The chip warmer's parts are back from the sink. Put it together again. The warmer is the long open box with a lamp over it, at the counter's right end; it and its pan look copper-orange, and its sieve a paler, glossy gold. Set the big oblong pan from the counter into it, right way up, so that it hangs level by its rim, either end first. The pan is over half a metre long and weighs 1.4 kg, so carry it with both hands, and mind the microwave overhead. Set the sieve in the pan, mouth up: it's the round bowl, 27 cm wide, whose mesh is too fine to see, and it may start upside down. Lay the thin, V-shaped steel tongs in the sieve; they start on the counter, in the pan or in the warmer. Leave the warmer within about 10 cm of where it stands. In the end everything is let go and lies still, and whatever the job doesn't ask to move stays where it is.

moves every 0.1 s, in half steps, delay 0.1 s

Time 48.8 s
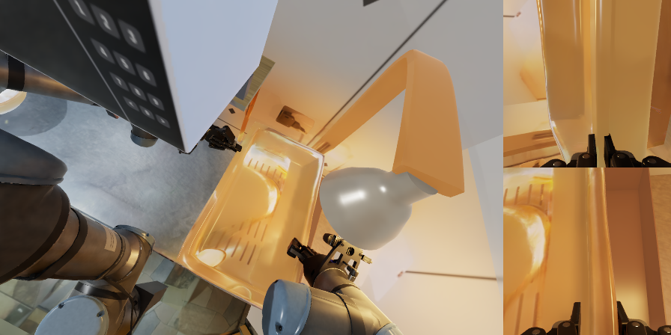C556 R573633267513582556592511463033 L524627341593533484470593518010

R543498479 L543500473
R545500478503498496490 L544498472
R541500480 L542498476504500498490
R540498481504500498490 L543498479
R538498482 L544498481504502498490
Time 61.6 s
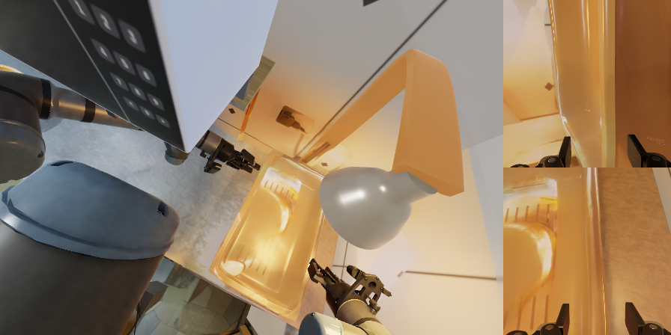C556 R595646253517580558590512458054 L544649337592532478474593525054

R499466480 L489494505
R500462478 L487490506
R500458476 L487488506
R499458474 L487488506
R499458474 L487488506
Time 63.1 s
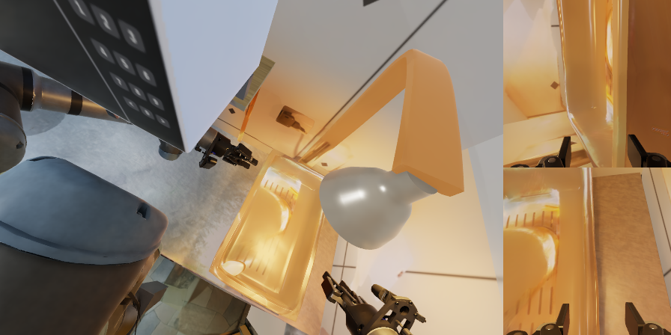C556 R595631245517580558590512458054 L540643338592532478474593525054

R499484489 L494498505
R500484491 L495500504
R500486491 L495500504
R501486493 L495500504
R501488493 L495502504
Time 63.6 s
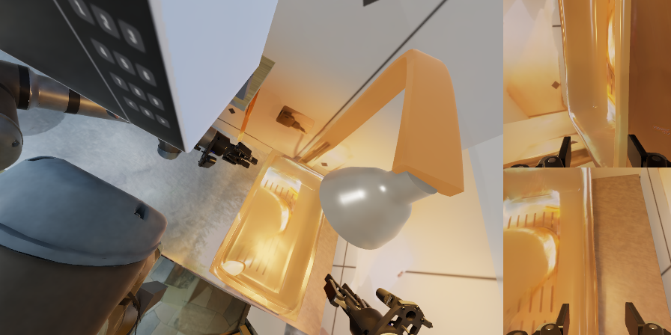C556 R595629243517580558590512458054 L539642338592532478474593525054

R501488493 L495502504
R499490494 L495502504
R500490496 L495502504
R500490496 L497502504
R500492496 L497502504
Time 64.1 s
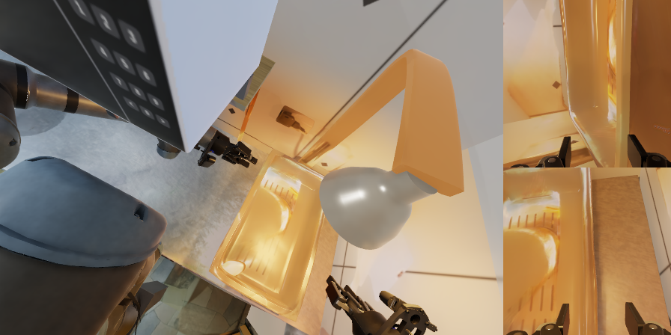C556 R595628242517580558590512458054 L539641338592532478474593525054

R500492496 L497504504
R500492496 L497504504
R500492496 L495504504
R500492496 L495502504
R500490496 L497502504
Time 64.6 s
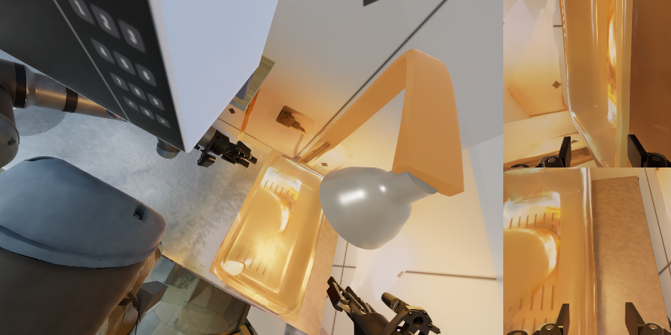C556 R595627242517580558590512458054 L538641338592532478473593524054

R500492496 L498500501
R500492496
R501494497
R501496497
hold
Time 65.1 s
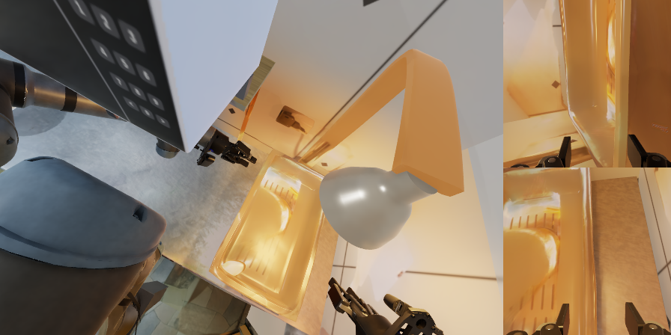C556 R595626241517580558590512458054 L538641338592532478473593524054

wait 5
L488504517496496502500
L453514565485490511500
L397528627467482524500
L324544693446470539500
L342538666450474535500
L281546691431464542500
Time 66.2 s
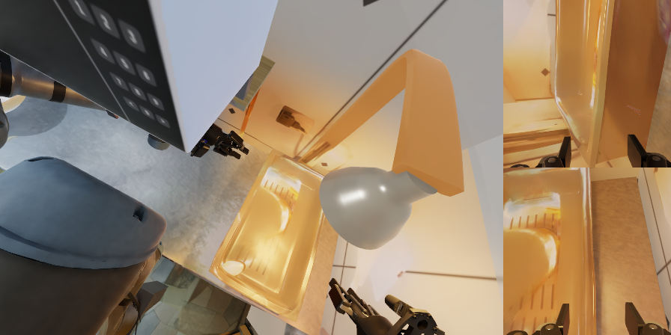C556 R595626241517580558590512458054 L528644351590538480464593512054

L328534640447472532500
L262542656427462537500
L313530614442470528500
L248536623422458531500
L303526588438466523500
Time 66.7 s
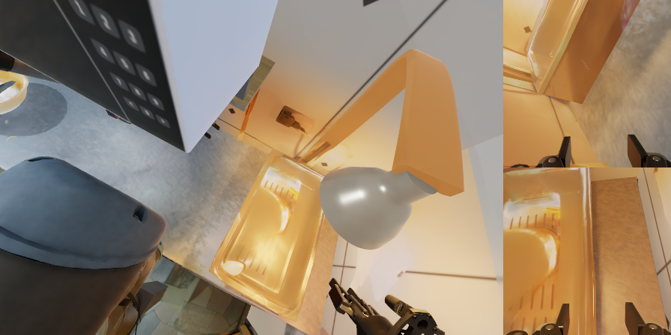C556 R595626241517580558590511458054 L495651377585549481447580472054

L245530584418454524500
L303522557435464518500
L259522549419454517500
L239520530408448515500
L289514519425456509500
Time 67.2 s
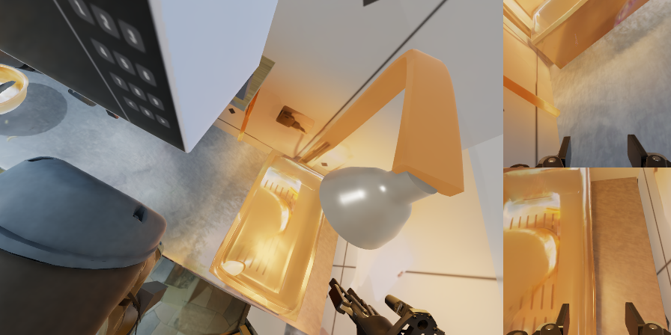C556 R595626241517580558590512458054 L464654387584551480449559437054

L291512503421454507500
L320508491428458503500
L354506488441464502500
L399504488458474500500
L440502491474484501500
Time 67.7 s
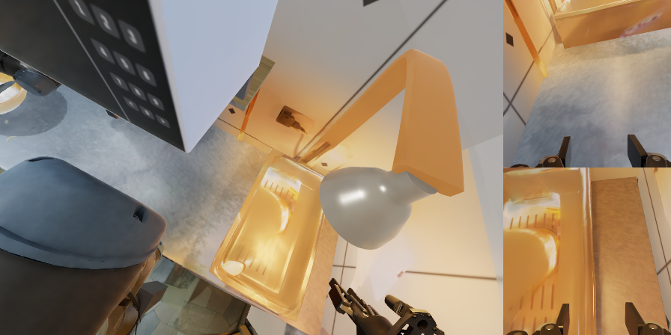C556 R595626241517580558590512458054 L434656388586547480465527410054

L469502495487492500500
L485500496493496499500
L493500499
hold
hold
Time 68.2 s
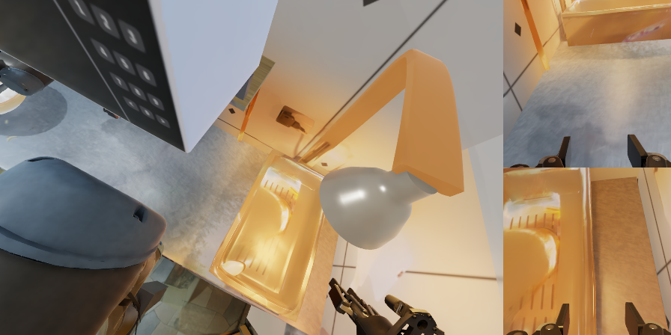C556 R595626241517580558590512458054 L428656387587545481470519407054

hold
L490502511499496503500
L464506540496490506500
L417514582490476516500
L358522630483462524500
L290528672475446532500
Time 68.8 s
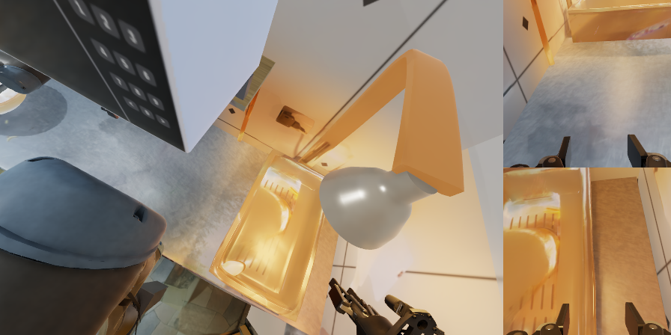C556 R595626241517580558590512458054 L424657391587546484474516405054

L319522645477454526500
L265526657471444532500
L319518613478458524500
L254522625469446528500
L306516591477458522500
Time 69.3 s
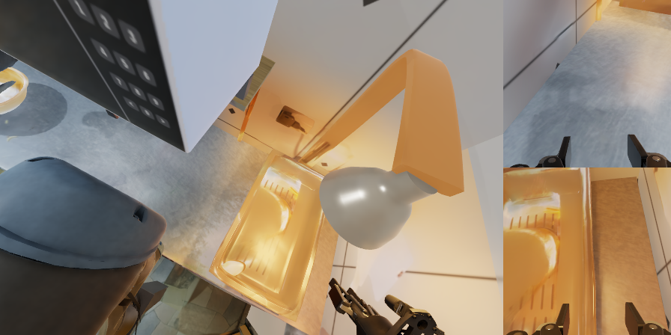C556 R595626241517580558590512458054 L394661414582558499498501400054

L232518597466444527500
L289512570475456521500
L213512568463442524500
L276508545471454518500
L203508533462440523500
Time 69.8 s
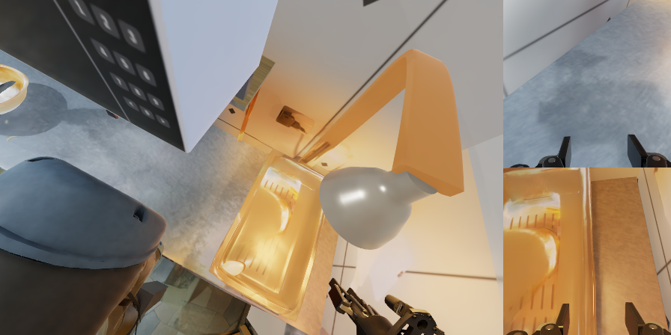C556 R595626241517580558590512458054 L355663428572569510527486405054

L272506518470454516500
L208504496461440521500
L276502490469454515500
L221498463461442516500
L289496466470456512500
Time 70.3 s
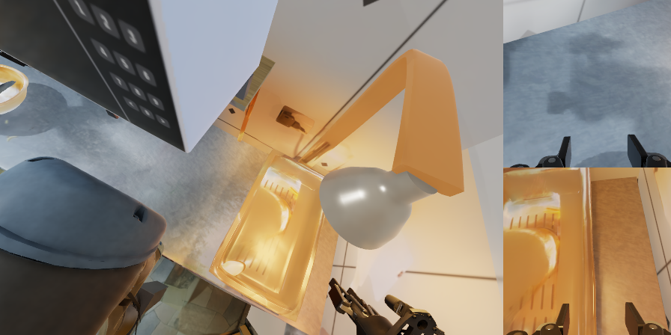C556 R595626241517580558590512458054 L316664429561577515553473420054

L245492436462446514500
L225488408458440514500
L277488418465452510500
L273486400462450509500
L293484393464452508500
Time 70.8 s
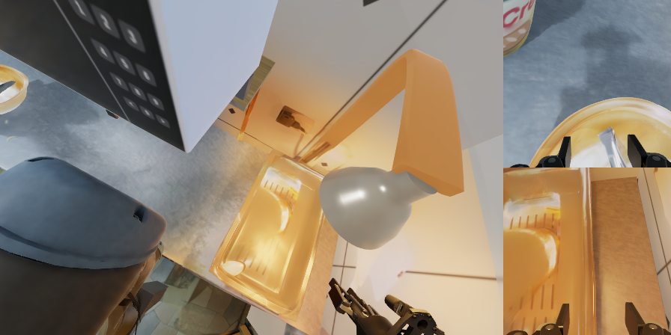C556 R595626241517580558590512458054 L279663419552584515574464444054

L313482392468456507500
L354484408473464504500
L403488436481476502500
L442492461489486501500
L470496479494492501500
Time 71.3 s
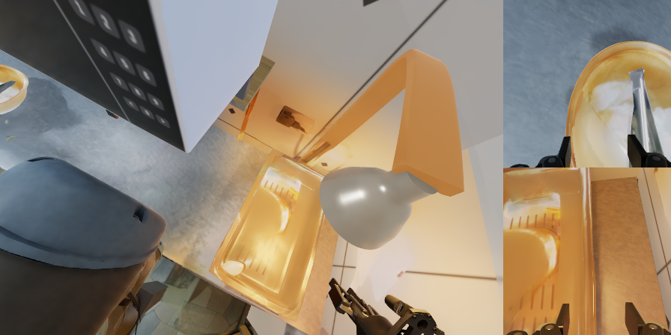C556 R595626241517580558590512458054 L258661406548587513584459464054

L484498490
L491498495
L495498498
hold
hold
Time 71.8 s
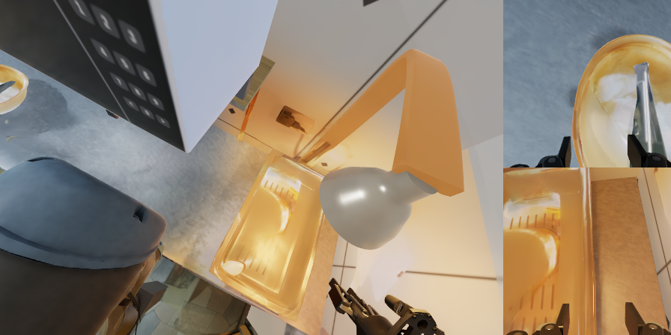C556 R595626241517580558590512458054 L255661404548587512585458467054

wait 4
L499512498488498499500
L498524496478496495500
L497524495478496495500
L497532493470494492500
L494536492465492492500
L497532493470494492500
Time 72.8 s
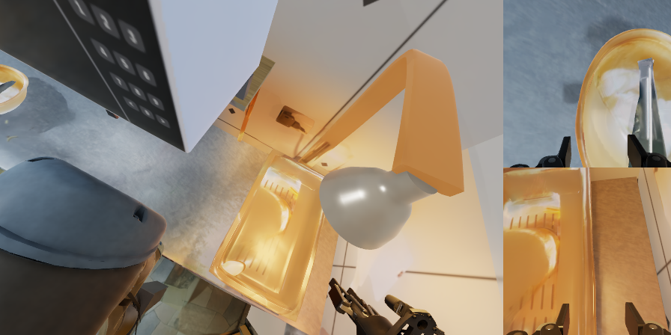C556 R595626241517580558590512458054 L254663404549587504585454473054

L498536492470492492500
L500538491471494494500
L502544490470492492500
L503536492475494494500
L507538492482496495500
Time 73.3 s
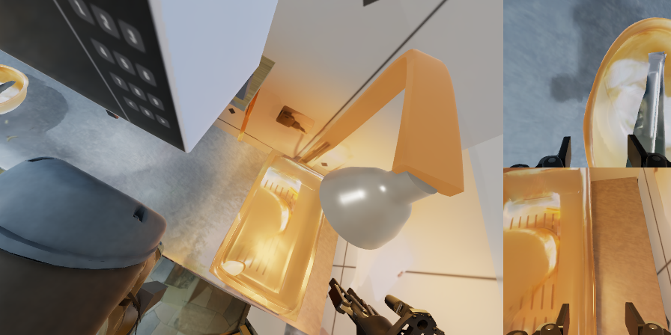C556 R595626241517580558590512458054 L254668403552585493584448483054

L513538494488498497500
L519540493492498497500
L521544492493498499500
L523544491
L521540492
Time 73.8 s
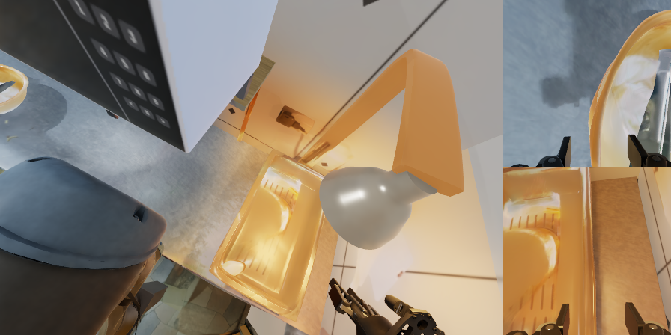C556 R595626241517580558590512458054 L256674402553584488583446488054

L517532494
L513526496
L509520496
L507514497
L505510497499500498460
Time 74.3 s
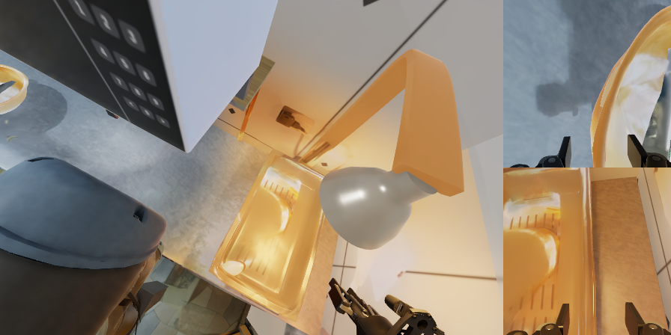C556 R595626241517580558590512458054 L258678401553584488583446489054

L504508498499500498460
L504506498499500498460
L504504498
L502502499500500500460
L502500499500500500470
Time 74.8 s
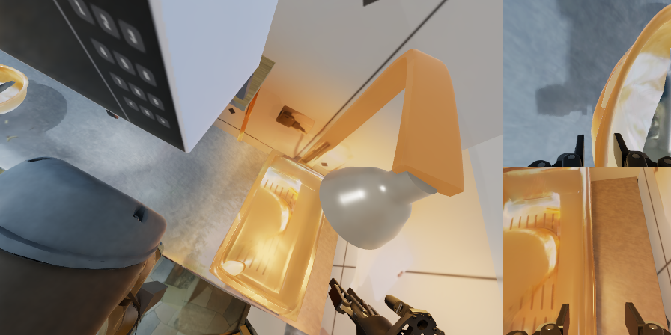C556 R595626241517580558590512458054 L258679401553584487583445490022

L500500500500500500485
L500500500500500500486
L500498500500500500489
L500498500500500500489
L500498500500500500489
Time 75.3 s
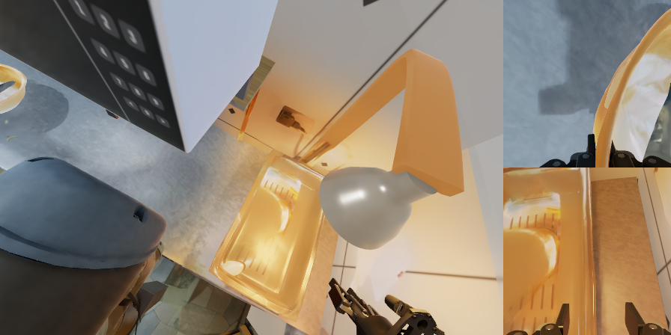C556 R595626241517580558590512458054 L258679401554584487583445490011

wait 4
L499484503
L499468503
L501456502504494503490
L504450503506486504490
L508454503509478505490
L510460502512470506490
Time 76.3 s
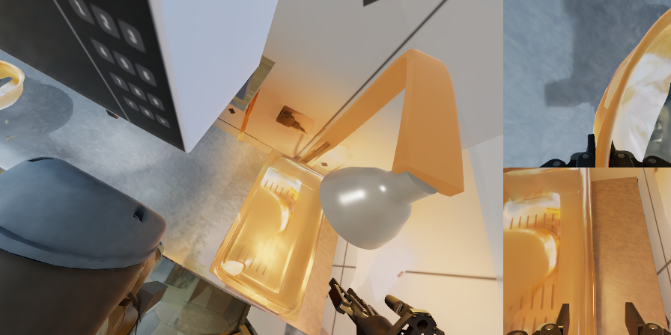C556 R595626241517580558590512458054 L259674401553584489584446491011

L510468502514468507490
L511472504515464508490
L508480503512472507490
L505488502509480505490
L503494501505490502490
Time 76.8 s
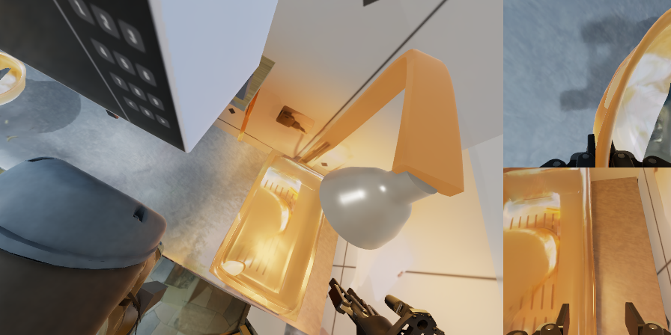C556 R595626241517580558590512458054 L260669402550586504586450501011

hold
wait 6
L506500504
L525500515
L554502534
L593502555500504500490
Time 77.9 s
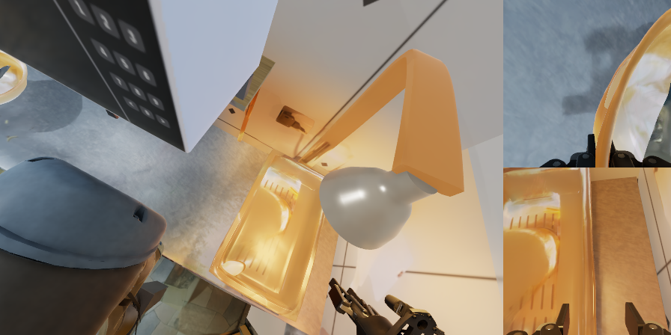C556 R595626241517580558590512458054 L262669402550586506586450502011

L636502577
L681502591502508499490
L729502599501510497490
L689502576501508497490
L725500572502510495490
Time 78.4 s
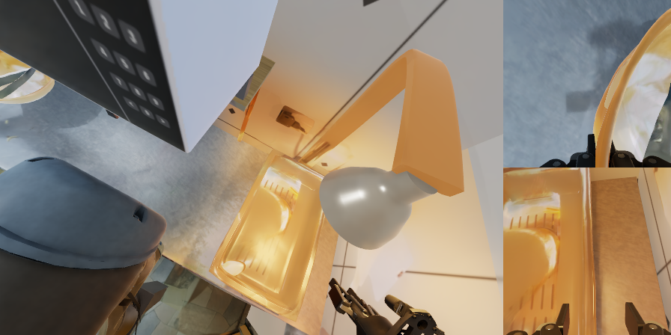C556 R595626241517580558590512458054 L286669415550586505586449499011

L763498563501512493490
L719498546501510493490
L767496534500512491490
L700498519499510494490
L755494504497512490490
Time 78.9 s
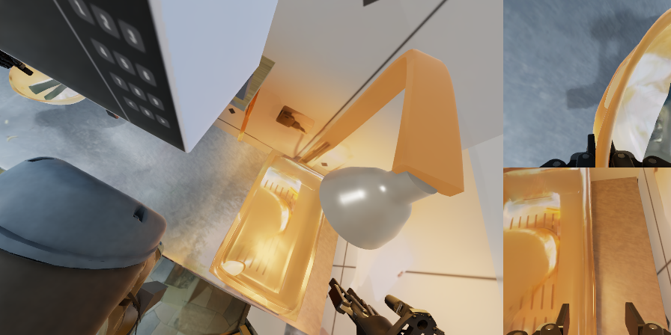C556 R595626241517580558590512458054 L320668423554584503584447494011

L810490480496516487490
L760492478497512488490
L809488445493516486490
L729490450495512489490
L776486414491516486490
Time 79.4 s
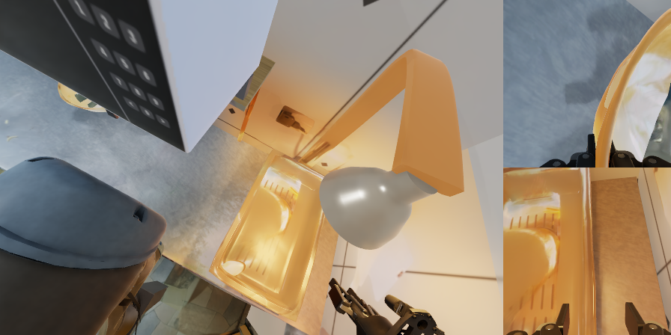C556 R595626241517580558590512458054 L361667420559581498580442490011

L710488428493512490490
L760484386491516486490
L699488407493514490490
L746482360489518487490
L687486386490514489490
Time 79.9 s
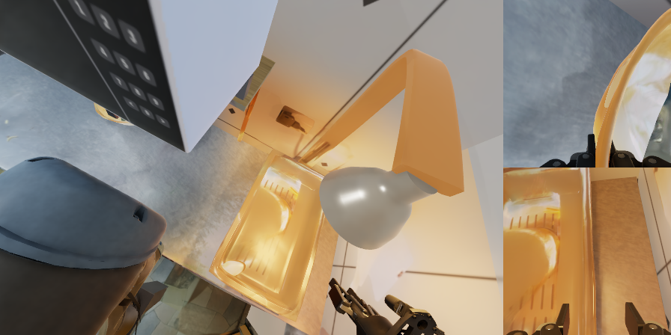C556 R595626241517580558590512458054 L396665407563577490576436486011

L729480335485518487490
L674484368489514490490
L707478317483520488490
L655484355487516491490
L680478303484520490490
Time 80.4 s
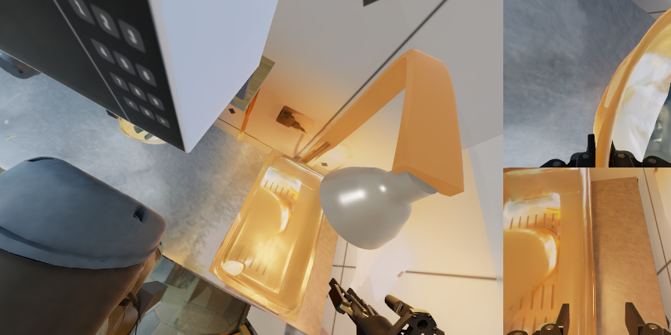C556 R595626241517580558590512458054 L426662385566572480571431484011

L634484345488516493490
L654478298482520491490
L660474259479524492490
L628478299481520493490
L624476272480522494490
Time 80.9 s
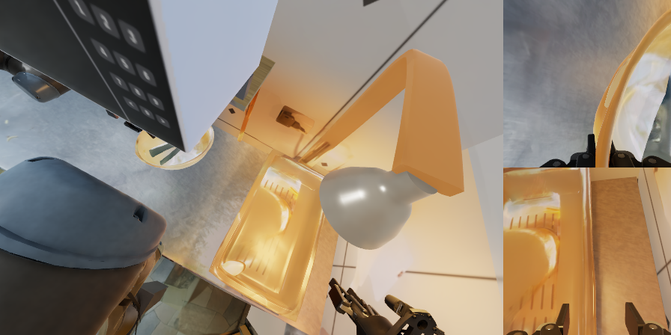C556 R595626241517580558590512458054 L447659359567568469566427484011

L609476264480522494490
L581480313485518496490
L572480308483518497490
L558482321483516497490
L548484337486516498490
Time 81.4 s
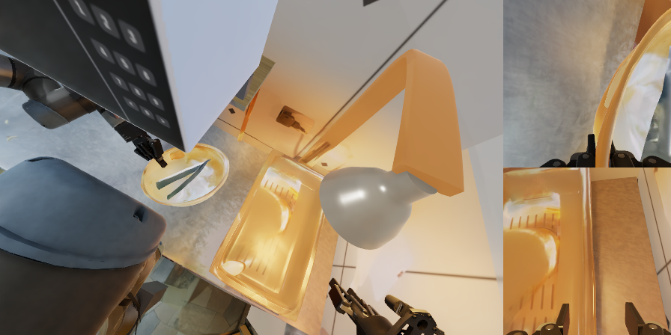C556 R595626241517580558590512458054 L463655326564562455563424484011

L537488369488512499490
L524492411493508499490
L514496447496506500490
L506498471
L504500485
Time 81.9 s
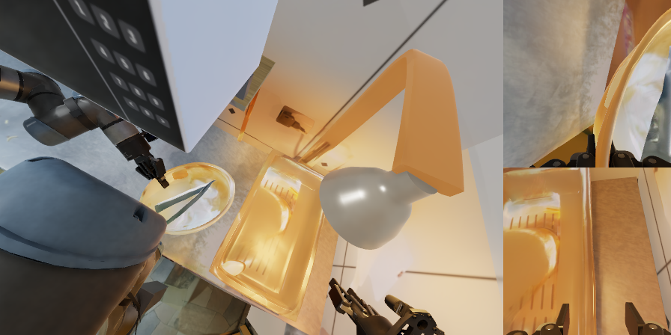C556 R595626241517580558590512458054 L467653310562559449561423484011

L503500492
L502500495
hold
hold
hold
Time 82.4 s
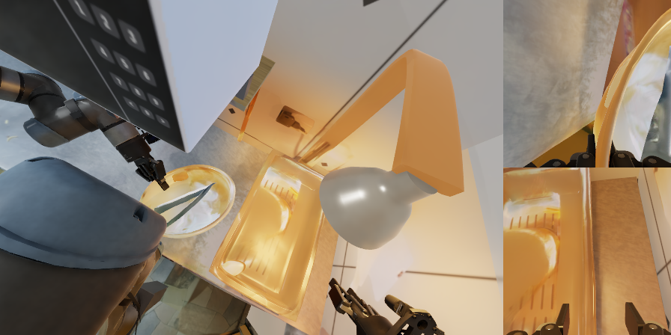C556 R595626241517580558590512458054 L467653309562559448561423484011

L511498504
L538490510504500498490
L581480517507500497490
L632468521513500494490
L682454519516498492490
L725444507519498489490
L755436491519496484490
